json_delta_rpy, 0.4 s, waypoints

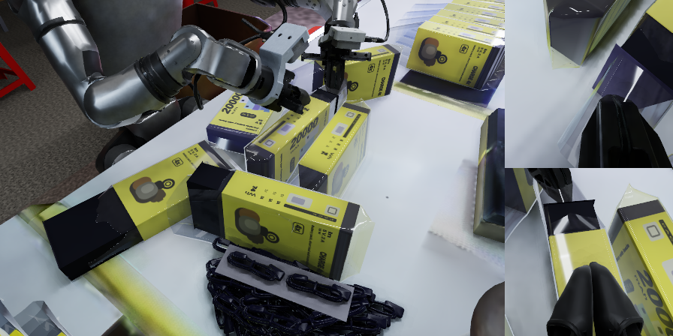R 315 68 121, 25 76 -59, 97 -22 14, 0. L 318 163 81, 36 -62 -70, -78 -61 13, 0. Camera 567 -354 446, -48 53 -70, 78 63 -5

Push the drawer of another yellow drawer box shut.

{"right": {"position": {"x": 4.2, "y": -2.4, "z": 3.3}, "rotation": {"roll": 0.3, "pitch": 0.0, "yaw": -0.5}}, "left": {"position": {"x": -0.1, "y": -2.8, "z": 0.5}, "rotation": {"roll": -0.2, "pitch": -0.3, "yaw": -0.4}}}
